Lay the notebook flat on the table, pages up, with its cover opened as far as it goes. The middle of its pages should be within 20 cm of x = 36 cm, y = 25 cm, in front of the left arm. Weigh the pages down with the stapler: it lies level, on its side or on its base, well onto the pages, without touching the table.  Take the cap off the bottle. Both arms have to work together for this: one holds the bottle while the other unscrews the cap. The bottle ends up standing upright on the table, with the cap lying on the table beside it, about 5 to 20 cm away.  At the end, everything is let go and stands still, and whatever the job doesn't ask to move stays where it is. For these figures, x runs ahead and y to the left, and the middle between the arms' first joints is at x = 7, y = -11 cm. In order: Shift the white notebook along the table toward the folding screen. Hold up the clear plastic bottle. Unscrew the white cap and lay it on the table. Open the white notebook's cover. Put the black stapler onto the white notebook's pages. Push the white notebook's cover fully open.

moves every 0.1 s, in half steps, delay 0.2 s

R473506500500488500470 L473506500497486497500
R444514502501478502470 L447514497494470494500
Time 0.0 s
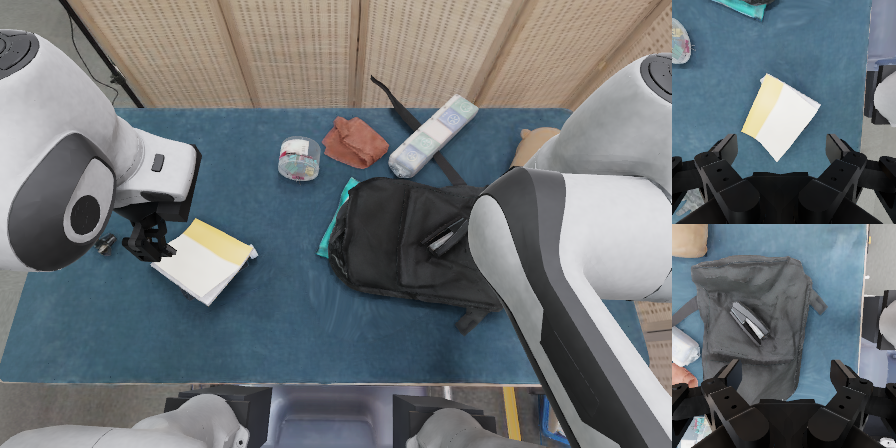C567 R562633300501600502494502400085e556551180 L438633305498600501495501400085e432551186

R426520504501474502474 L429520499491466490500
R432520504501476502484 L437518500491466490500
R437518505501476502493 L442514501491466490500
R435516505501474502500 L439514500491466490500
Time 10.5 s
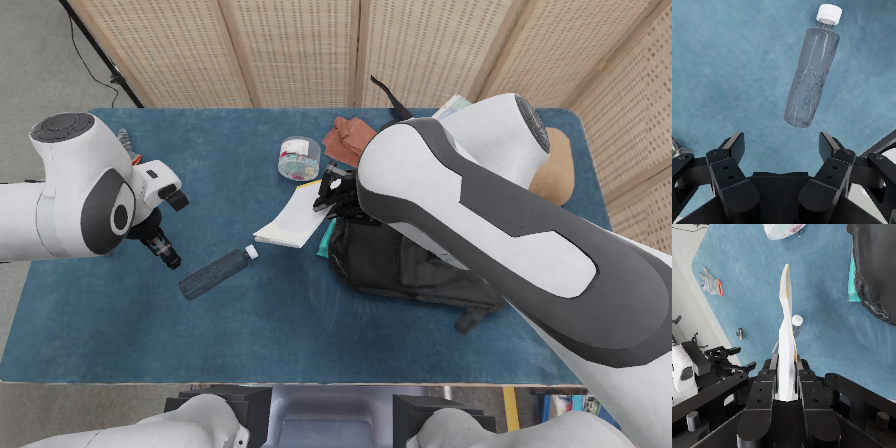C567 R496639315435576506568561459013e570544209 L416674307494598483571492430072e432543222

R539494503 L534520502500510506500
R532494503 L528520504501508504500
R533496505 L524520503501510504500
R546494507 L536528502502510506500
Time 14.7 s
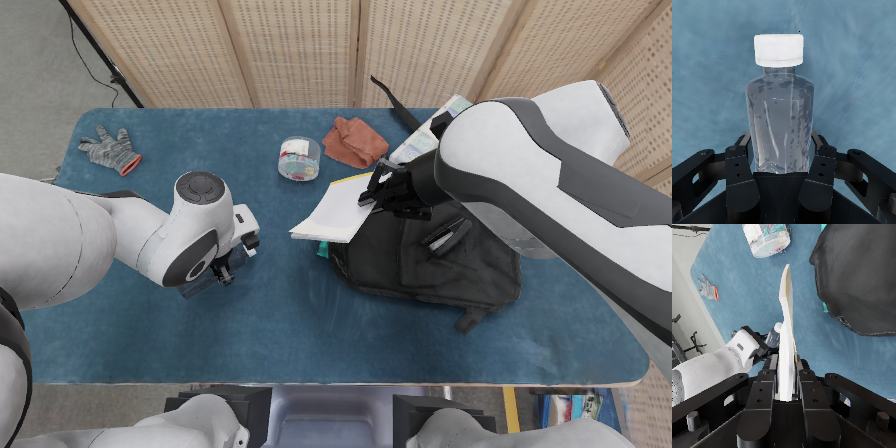C567 R511637317435576504568561460013e573545206 L431701305480597487554500416049e433546247

R448508507501492502490 L460452477503496482490
R457506505500494500490 L465464481504496484490
R456508505502492499490 L464472478504496484490
R448506507500490500490 L461480474504496480490
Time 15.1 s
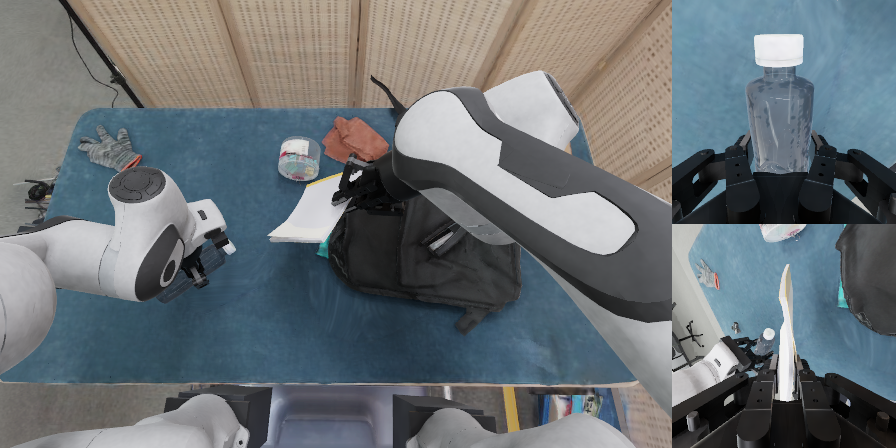C567 R500639318434575500571561464013e569543213 L423689301490599490557498418049e433543228

R431508508500488500490 L443476471505496474490
R430510511500488500490 L443474469505496474490
R436508509501490502490 L450474473508496472490
R437508507500490500490 L453474475513494473490
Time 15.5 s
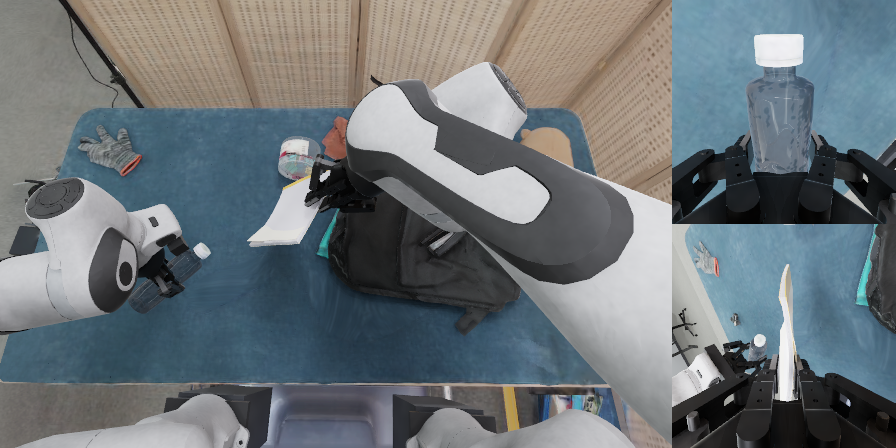C567 R489640319435576495573561470013e564543220 L413685296505600493559491420049e430543217

R433510508500490500490 L459474475520494471490
R433508508500490500490 L468474476525496472490
R435510507500490500490 L478478482527496473490
R437510507500492500490 L480478483527496473490
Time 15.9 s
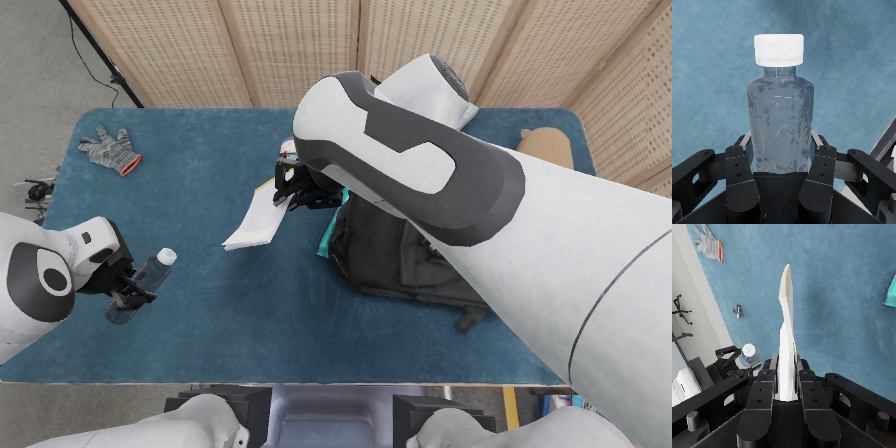C567 R475642320435575490575561476013e556543227 L403681291524597504560489421049e427545206

R435510505500492500490 L484478488530496474490
R435512505500492500490 L484478488532496474490
R435510505500494500490 L484478488530496476490
R435510505500494500490 L484478488530496476490
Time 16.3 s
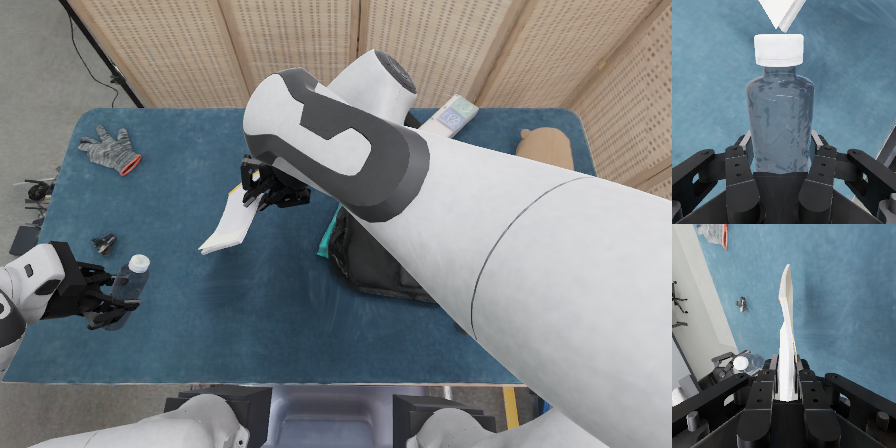C567 R461645321436575485577561481013e548545234 L398677287540588524562493422049e424548195

R437512505502494499490 L484476490530496476490
R434514503 L484476490532496474490
R432514504500496500490 L491482497520498483490
R432514502 L497490503507500496490
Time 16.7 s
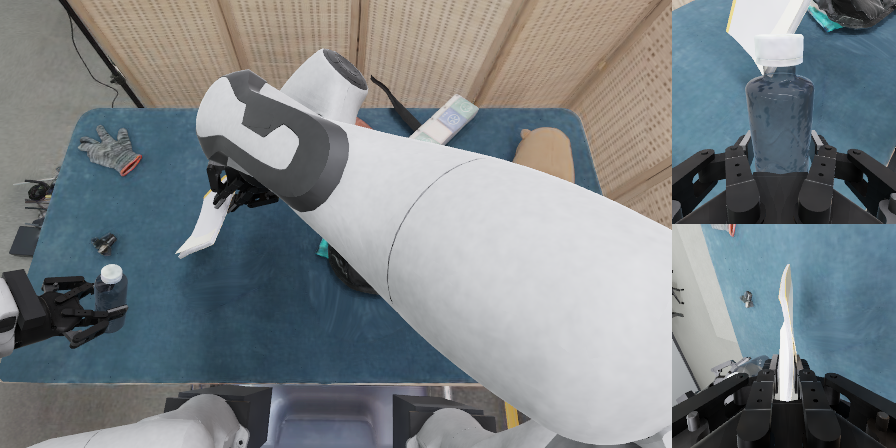C567 R448648321437575482577562485013e540548240 L394673284553573543564498423049e422551188

R437512505500496500490 L507496508e505494509
R436512503 L504496505e505494509
R432512504502496499490
R434512503 L502496501
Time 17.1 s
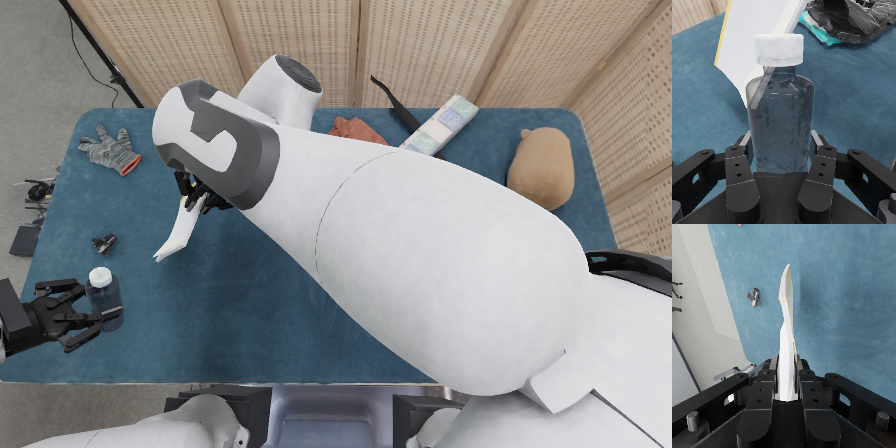C567 R434651321437575480578562488013e532552245 L393672284556569547565500424049e420552187

R439514504499496498490 L503496503
R440512503 L502496501
R437518505499496498490
R436524503502496499490
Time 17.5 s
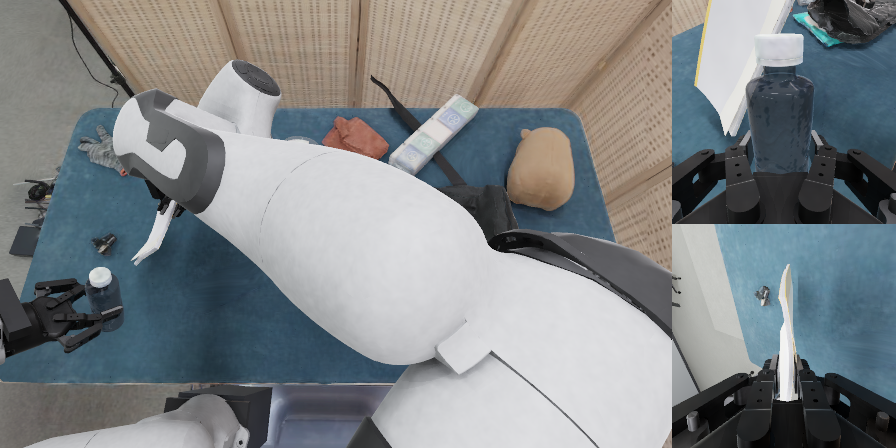C567 R420654321438575478578562490013e525557250 L394672284556569547565500424049e421552187

R464516505
R476518505
R482522501
R473532500 Le502494512
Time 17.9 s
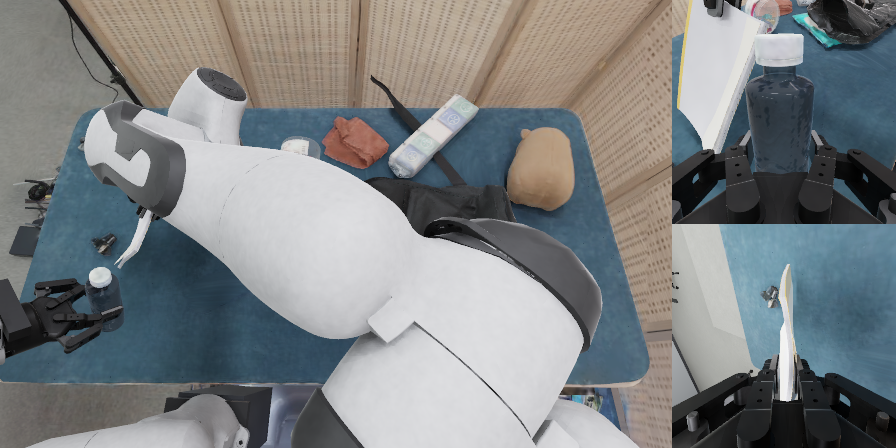C567 R410658321438575476578562492013e518563254 L394671284556568547565500424049e421552187

R480520502 Le502494512
R489510503
R492508502
R492518500
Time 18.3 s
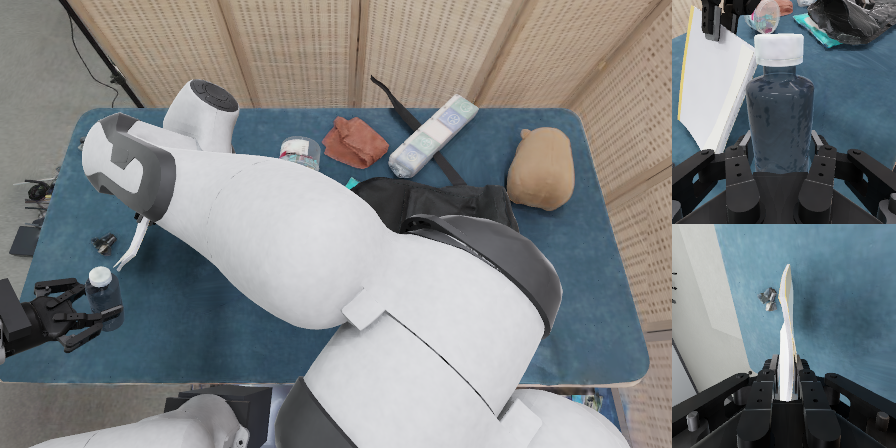C567 R406663321439575476578562492013e515566256 L394671284556568547565500424049e422551188

R490518501
R492510502
R492508502
R492510502
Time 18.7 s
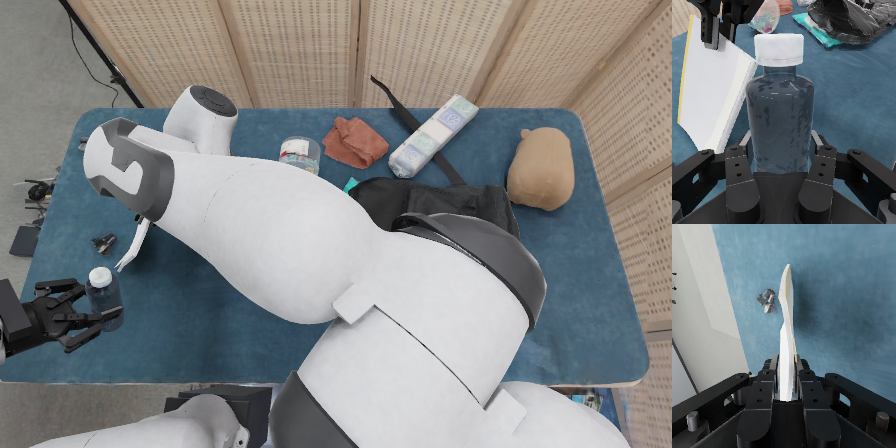C567 R405667321439575476578562492013e514568257 L394671284556568547565500424049e422551188

R492512502
R496506501
hold
hold
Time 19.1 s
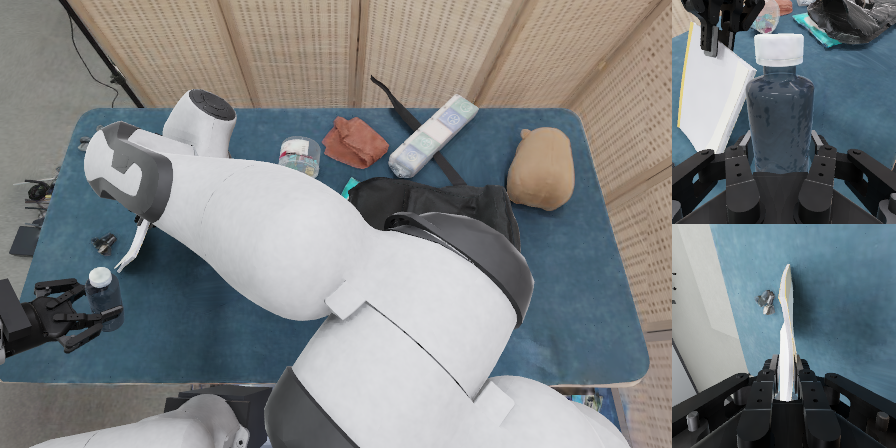C567 R403669321438575476578562492013e513569257 L394671284556568547565500424049e422551188

hold
R513512500
R527522498
R539544497499498498537
R541556492499498498536
R537566491499500498535
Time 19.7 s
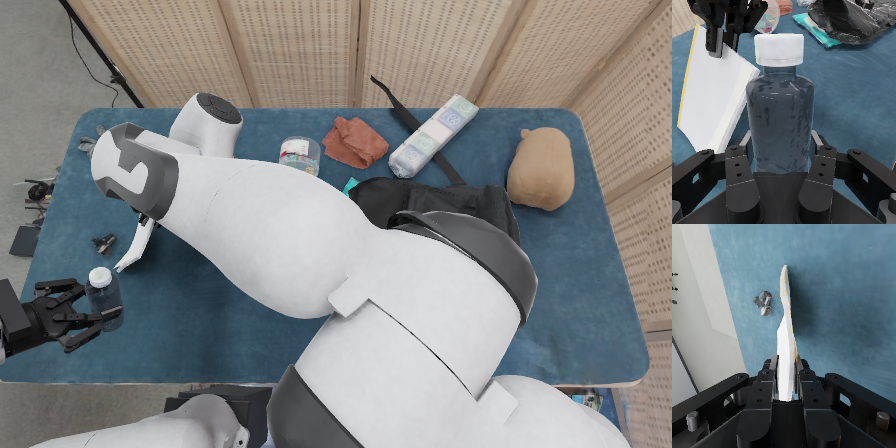C567 R407672322438575476578562492015e513570258 L394671284556568547565500424049e422551188

R525556494502502499526
R522550497502500499517
R524554497500500500508
R523560499
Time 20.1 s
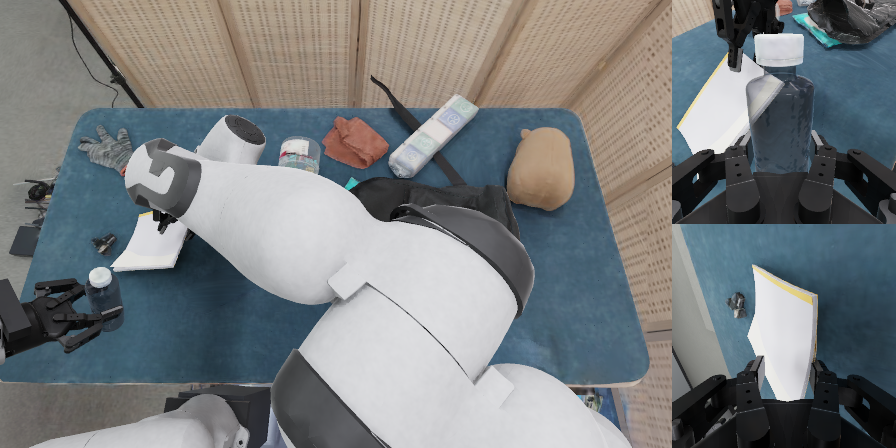C567 R413683320439576476579561492046e513571260 L394671284556568547565500424049e422551188

R518558499
R510548499
R508542498
R506530500
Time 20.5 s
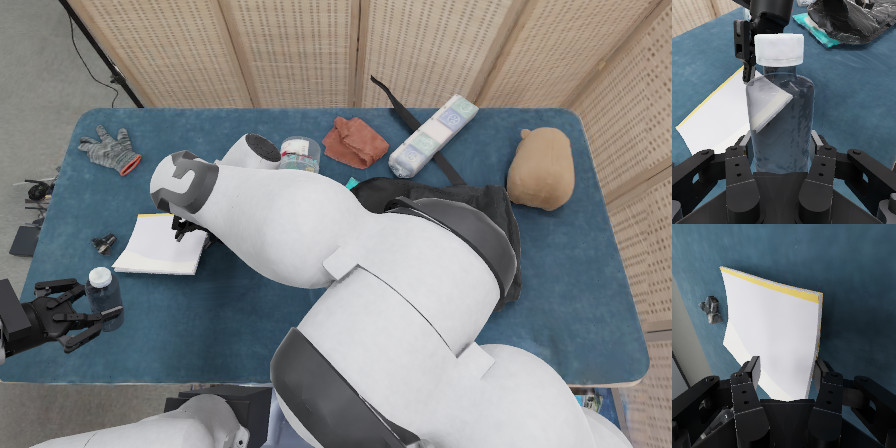C567 R418696320439576476579561492050e513575264 L394671284556568547565500424049e422551188

R505522503
R521510500
R539500497
R540460494
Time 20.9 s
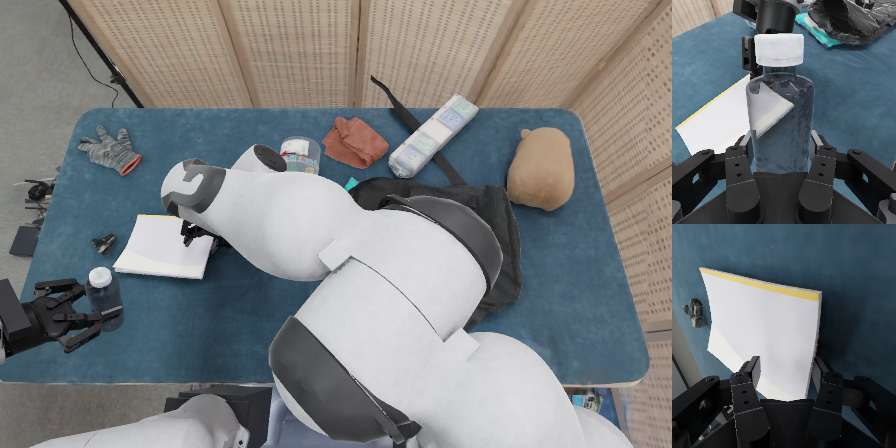C567 R420702320439576476579561492050e512577266 L394671284556568547565500424049e422551188

R526420496
R507398489497506497500
R506406484491512490500
R497424476485518484500
